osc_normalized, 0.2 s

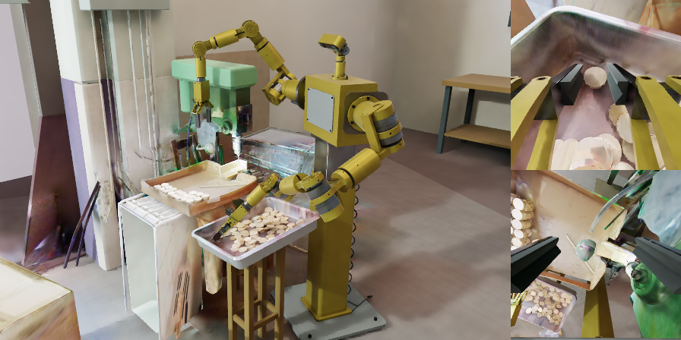R 441 -453 906, -1 -2 -100, -69 -72 2, 91. L 516 78 579, 42 -49 -76, -71 -71 7, 33. Camera 926 1687 1468, -31 -89 -34, -94 33 0

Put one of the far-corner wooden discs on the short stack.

[0.000, 0.000, 0.000, 0.000, 0.000, 0.000, -1.00, 0.007, -0.070, 0.209, -0.005, -0.027, -0.034, 0.60]
